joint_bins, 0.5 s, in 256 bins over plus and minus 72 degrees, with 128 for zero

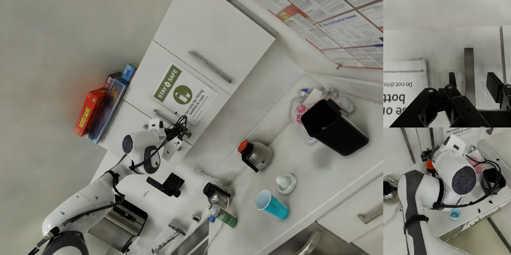R joints 32 -6 -23 -111 31 164 -39, 710 108 563, 82 30 -49, -35 94 0, 46. Camera 106 -657 632, 65 75 -9, 37 -43 -82

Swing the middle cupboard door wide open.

128 128 128 127 128 129 127 0
